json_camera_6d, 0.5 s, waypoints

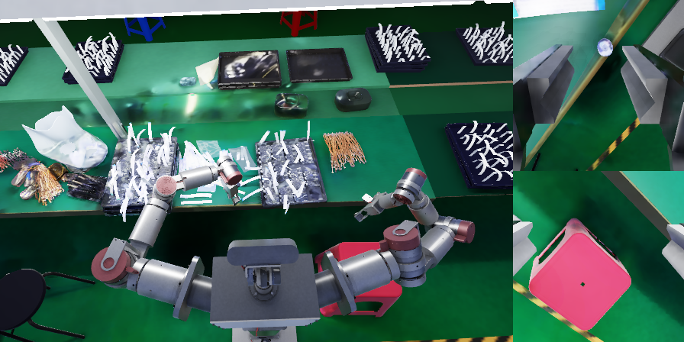R 474 168 1268, -2 24 97, 73 -66 18, 82. L -121 146 1439, 2 52 85, 60 67 -43, 34. Camera 1344, -2 -52 -85
{"right": {"position": [0.474, 0.168, 1.268], "rotation": [-0.682, -0.714, 0.159, 0.731, -0.659, 0.177], "gripper": 0.082}, "left": {"position": [-0.121, 0.146, 1.439], "rotation": [0.798, -0.524, 0.298, 0.603, 0.674, -0.428], "gripper": 0.034}}

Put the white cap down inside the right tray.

{"right": {"position": [0.474, 0.168, 1.268], "rotation": [-0.683, -0.713, 0.159, 0.730, -0.660, 0.178], "gripper": 0.082}, "left": {"position": [-0.118, 0.154, 1.448], "rotation": [0.426, -0.780, 0.458, 0.904, 0.351, -0.243], "gripper": 0.023}}
